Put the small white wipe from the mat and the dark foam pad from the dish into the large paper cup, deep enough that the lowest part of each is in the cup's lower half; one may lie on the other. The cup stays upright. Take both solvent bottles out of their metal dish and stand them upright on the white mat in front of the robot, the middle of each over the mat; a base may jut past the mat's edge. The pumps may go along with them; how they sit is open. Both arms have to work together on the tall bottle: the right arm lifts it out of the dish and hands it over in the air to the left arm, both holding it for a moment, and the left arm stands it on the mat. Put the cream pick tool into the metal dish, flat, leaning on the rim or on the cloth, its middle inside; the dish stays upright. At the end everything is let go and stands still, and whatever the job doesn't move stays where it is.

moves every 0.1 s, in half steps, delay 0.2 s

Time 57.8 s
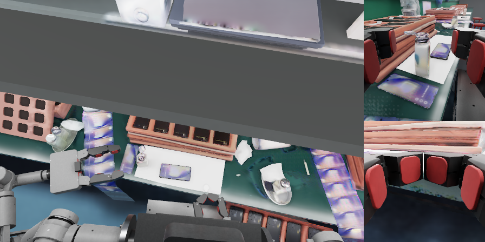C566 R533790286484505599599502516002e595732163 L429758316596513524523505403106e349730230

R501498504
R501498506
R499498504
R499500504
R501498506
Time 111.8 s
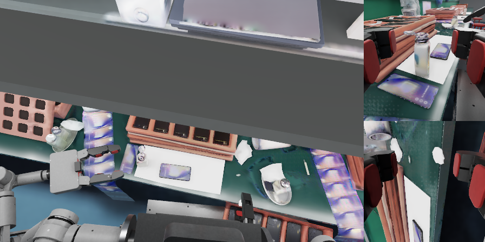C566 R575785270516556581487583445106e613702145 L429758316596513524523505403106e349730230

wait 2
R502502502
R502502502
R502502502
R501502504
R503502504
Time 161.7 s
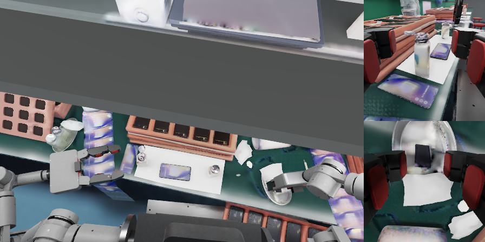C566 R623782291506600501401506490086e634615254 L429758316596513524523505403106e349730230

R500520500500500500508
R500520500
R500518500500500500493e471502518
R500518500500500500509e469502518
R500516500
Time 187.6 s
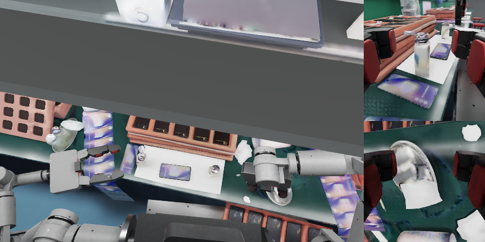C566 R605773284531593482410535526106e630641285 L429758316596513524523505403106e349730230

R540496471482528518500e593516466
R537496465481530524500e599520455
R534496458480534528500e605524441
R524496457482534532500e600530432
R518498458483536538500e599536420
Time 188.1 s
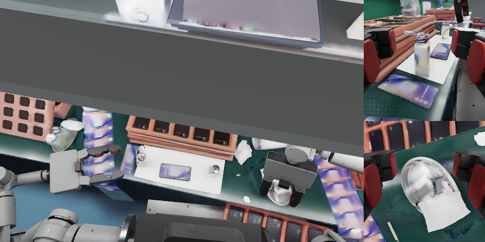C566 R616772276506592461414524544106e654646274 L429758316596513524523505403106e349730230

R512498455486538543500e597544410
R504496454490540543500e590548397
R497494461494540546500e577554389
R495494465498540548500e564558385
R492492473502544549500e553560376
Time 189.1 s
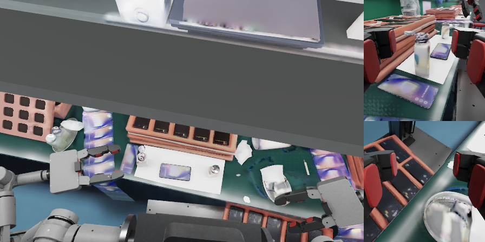C566 R617769259417554489469470590106e686673217 L429758316596513524523505403106e349730230

R510504483519550527500e470554375
R504504488521550525500e459558386
R506506487521548521500e449552394
R508510485518546517500e444548406
R508510483517544512500e439540415
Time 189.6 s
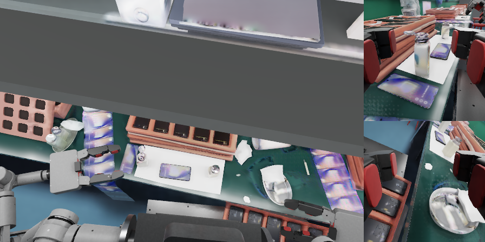C566 R618770255412530536519452585106e678687187 L429758316596513524523505403106e349730230

R507512481515542510500e438534423
R503514478511538508500e438530435
R501516476509534505500e439524444
R503512480508530503500e445518454
R498512482506526503500e453512461
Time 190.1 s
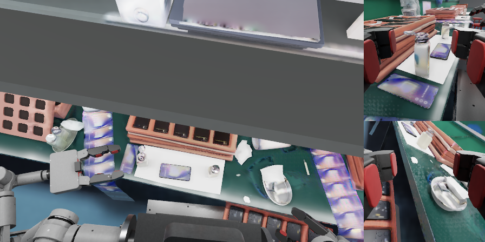C566 R620774250429516569551444565106e663696168 L429758316596513524523505403106e349730230

R498510486504520501500e462508471
R497508490502514500500e470504480
R499502496502508500500e483502488
Re493500495
hold
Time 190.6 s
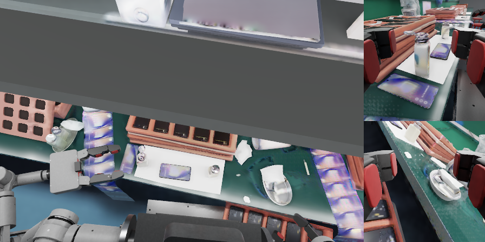C566 R619776247441513580561443555106e654700161 L429758316596513524523505403106e349730230

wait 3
R500504500500506502500e491504495
R499510504501518508500e470518484
R497522508502534516500e441538474
R490534511501548522500e411554470
R478544511500556528500e387564471
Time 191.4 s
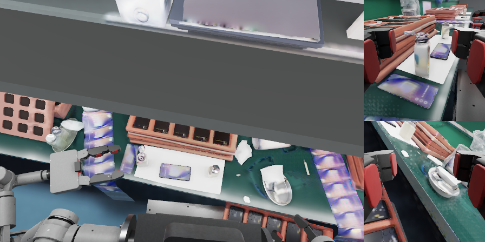C566 R619778247452509587571447545106e645705158 L429758316596513524523505403106e349730230

R458554513499558536500e369572483
R433558517499558540500e359572498
R408560524496552542500e355568513
R393554528496544542500e361556526
R383542533497536540500e376546534
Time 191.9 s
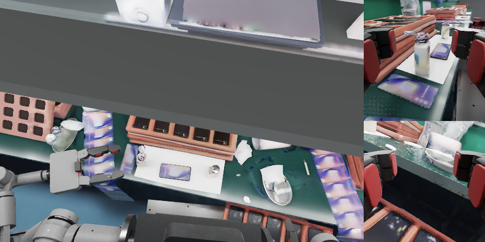C566 R605792251498504600597476503106e615720155 L429758316596513524523505403106e349730230

R390524538498526534500e397530535
R409512534499518526500e421518530
R445504521500510514500e453510520
R479500509499504506500e483504508
hold
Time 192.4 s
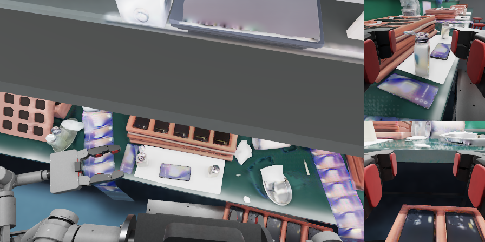C566 R579799259518508598598502481106e591729162 L429758316596513524523505403106e349730230

hold
hold
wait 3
R500502500500500500460
R500500500500500498460
R502500502500500500460
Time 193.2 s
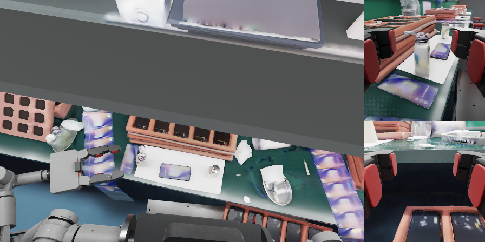C566 R579799259519509598598503481048e589729162 L429758316596513524523505403106e349730230

R501500504500500500460
R501500504500500500496
R501500504500500500475
R501500506
R501502504
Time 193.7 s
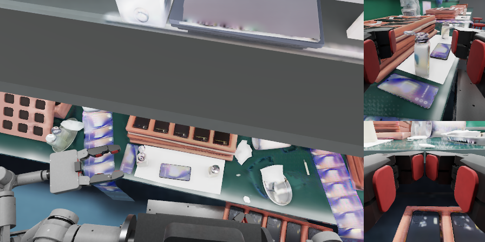C566 R580798260519508598598503481002e590729162 L429758316596513524523505403106e349730230

R499502504
R501500504
R501500504
hold
R500502502
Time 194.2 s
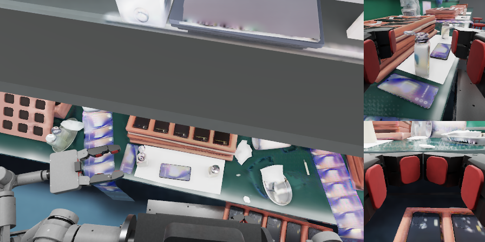C566 R580798261519508598598503481002e590729162 L429758316596513524523505403106e349730230

R501500504
R501500506
hold
R500500502
R501500504
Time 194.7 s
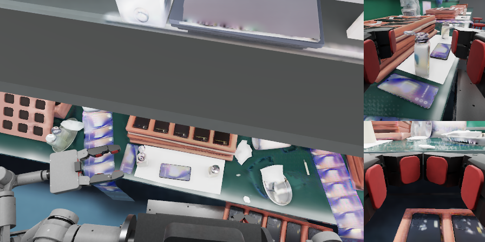C566 R580799262519508598598503481002e590729162 L429758316596513524523505403106e349730230

R501500504
hold
hold
hold
hold
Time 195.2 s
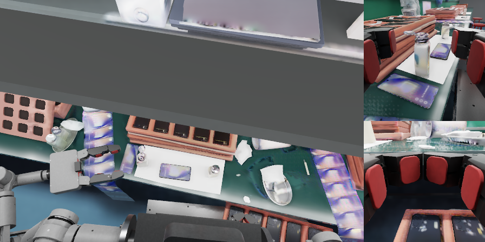C566 R580798263519508598598503481002e590728162 L429758316596513524523505403106e349730230

hold
R503504506
R506508513
R506508513
R503504510
R503504508
R505504509
R503504508
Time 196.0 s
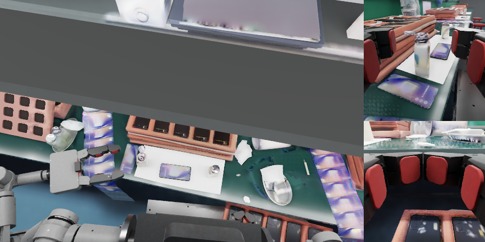C566 R581800265519509598598502481002e591729162 L429758316596513524523505403106e349730230

R503504508
R503502508
R503502506
R503504506
R503502506
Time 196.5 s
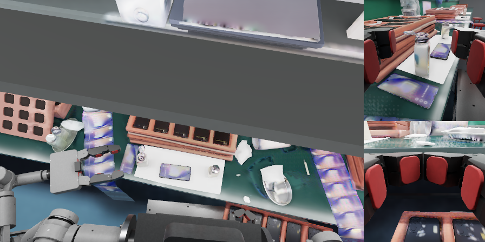C566 R582801267519509598598502481002e591730162 L429758316596513524523505403106e349730230

R501500504
R501500504
R501502504
R501502504
R501500504
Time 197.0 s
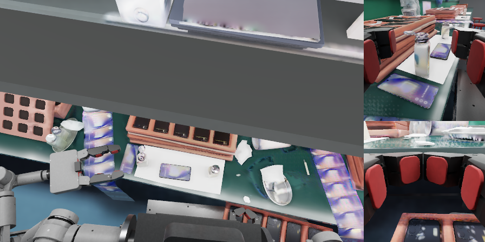C566 R582801269519508598598503481002e592730162 L429758316596513524523505403106e349730230

R501500504
R501502504
R501502504
R501500504
R501500504
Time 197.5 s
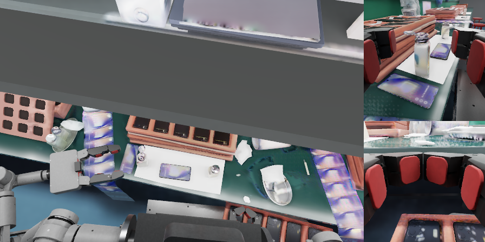C566 R583801270519509598598502481002e592730162 L429758316596513524523505403106e349730230

R501500504
R501500504
hold
hold
hold
